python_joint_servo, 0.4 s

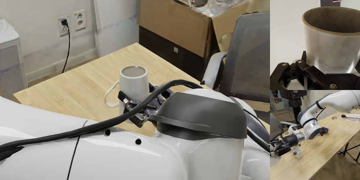R joints -48 98 51 -91 28 113 -137, 534 267 180, -10 97 22, -99 -12 7, 76. Camera -7 -395 815, 51 61 -60, 77 -64 0
arm.servo_j([-0.842, 1.705, 0.899, -1.585, 0.495, 1.977, -2.393])
arm.gripper.move(0.076)

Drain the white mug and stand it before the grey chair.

arm.servo_j([-0.861, 1.659, 0.845, -1.646, 0.575, 1.916, -2.528])
arm.gripper.move(0.036)
